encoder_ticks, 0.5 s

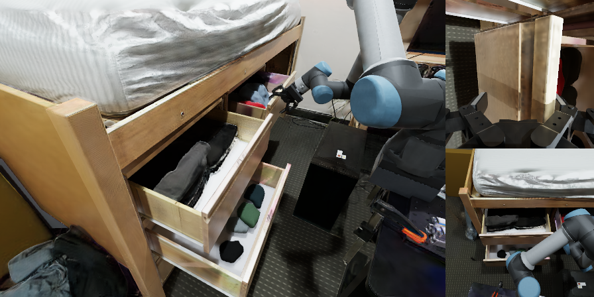R joints -235 -36 115 -187 -54 -151, 563 -313 -503, 63 13 -76, 75 16 64, 85. Camera 135 693 0, 49 -63 -60, -78 -62 2
-623,1638,3352,-85,1436,335,85

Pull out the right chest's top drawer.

-663,1629,3392,-82,1447,288,85
